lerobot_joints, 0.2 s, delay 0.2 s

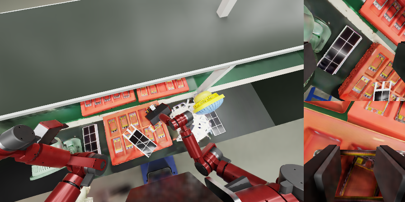R joints 125 -117 -92 -68 -13 68 -13, 473 -56 96, 57 26 -78, 41 -91 0, 32. L joints -138 -113 88 -113 36 142 -23, 419 430 299, 27 1 -96, 64 -75 17, 78. Camera 275 -8 904, 30 -8 -95, -25 -97 0
{"right_j1.pos": 124.9, "right_j2.pos": -116.9, "right_j3.pos": -92.2, "right_j4.pos": -68.1, "right_j5.pos": -12.7, "right_j6.pos": 67.6, "right_j7.pos": -12.8, "right_grip.pos": 41, "left_j1.pos": -138.0, "left_j2.pos": -113.5, "left_j3.pos": 88.5, "left_j4.pos": -113.4, "left_j5.pos": 36.4, "left_j6.pos": 142.0, "left_j7.pos": -22.7, "left_grip.pos": 100}

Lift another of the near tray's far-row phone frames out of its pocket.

{"right_j1.pos": 125.5, "right_j2.pos": -117.0, "right_j3.pos": -95.4, "right_j4.pos": -67.7, "right_j5.pos": -17.3, "right_j6.pos": 67.9, "right_j7.pos": -2.7, "right_grip.pos": 49, "left_j1.pos": -138.0, "left_j2.pos": -113.5, "left_j3.pos": 88.5, "left_j4.pos": -113.4, "left_j5.pos": 36.4, "left_j6.pos": 142.0, "left_j7.pos": -22.7, "left_grip.pos": 100}
